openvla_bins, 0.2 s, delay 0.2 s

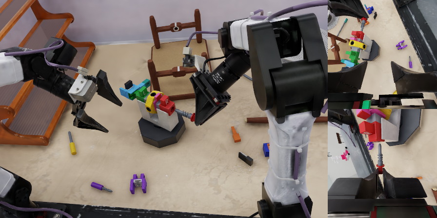R 88 24 760, -64 63 44, 55 -3 83, 11. L -134 16 770, 88 46 15, -38 85 -38, 77. Camera 701, -16 -67 -73

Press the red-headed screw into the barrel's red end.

128 128 128 128 128 128 0 128 128 128 128 128 128 222
